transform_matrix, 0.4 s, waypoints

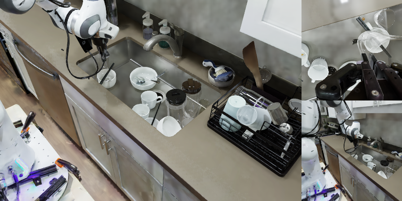R 555 199 105, 9 15 -98, 23 96 17, 8. Camera 17 -743 887, 47 52 -72, 73 -68 -1
matrix: -0.970 0.226 0.090 0.555 0.237 0.960 0.149 0.199 -0.053 0.166 -0.985 0.105; gripper: 0.008

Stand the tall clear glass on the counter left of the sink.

matrix: -0.984 0.149 0.102 0.574 0.164 0.973 0.162 0.391 -0.075 0.176 -0.981 0.144; gripper: 0.000
